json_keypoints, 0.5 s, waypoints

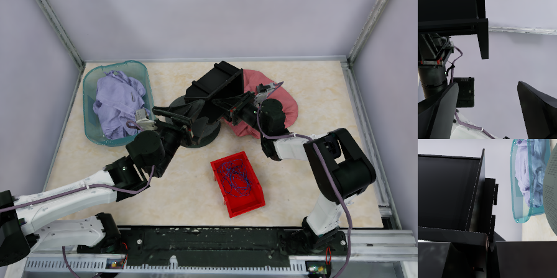R 383 -21 212, 69 72 -1, -1 0 -100, 5. L 266 19 326, 92 -39 -1, 4 7 100, 69. Camera -166 -35 942, 49 4 -87, 1 -100 -4
{"right": {"points": [299.7, -107.7, 212.7, 382.6, -20.8, 224.0, 382.4, -20.9, 199.5]}, "left": {"points": [155.3, 65.8, 327.1, 267.4, 22.1, 370.3, 263.9, 15.6, 282.0]}}

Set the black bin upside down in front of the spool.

{"right": {"points": [299.0, -108.1, 213.5, 381.8, -21.1, 222.6, 381.6, -21.2, 202.6]}, "left": {"points": [202.7, 99.3, 327.2, 300.1, 27.4, 368.2, 290.2, 18.1, 281.6]}}
